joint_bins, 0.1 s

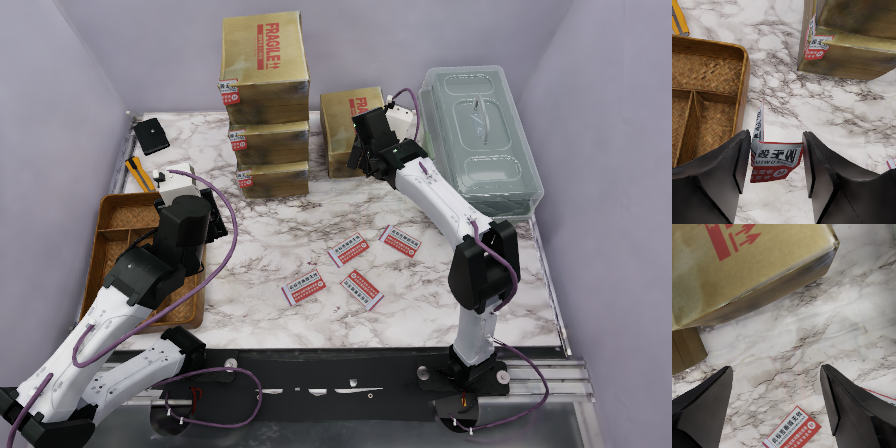R joints 31 110 99 -39 24 38, 449 -91 171, 70 -4 -71, -21 -96 -16, 69. L joints -32 48 55 -41 -37 -28, 253 258 252, 88 17 -45, 24 -97 9, 41. Camera -133 -19 982, 46 1 -89, 4 -100 1

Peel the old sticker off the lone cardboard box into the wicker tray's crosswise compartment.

129 129 129 121 129 138 219 154 128 128 129 151 141 94
